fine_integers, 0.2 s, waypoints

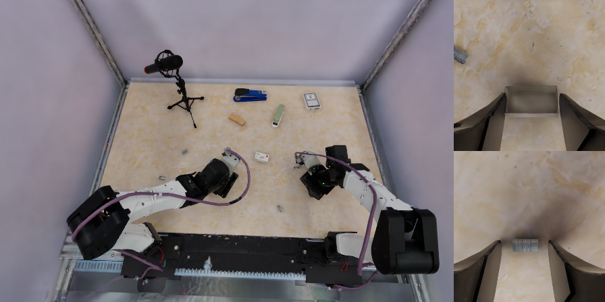R 224 -281 19, 24 23 -94, 69 -72 0, 49. L 234 69 48, 56 -39 -73, -59 -81 -3, 54. Camera -88 31 913, 46 3 -89, 4 -100 -1
22432,-28059,1924,-27595,-11159,-4777,4905,23444,6867,4799,26030,-8659,10426,5406

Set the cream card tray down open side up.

22451,-28058,1928,-27595,-11159,-4779,4846,25292,5253,5934,25701,-5094,13783,5160
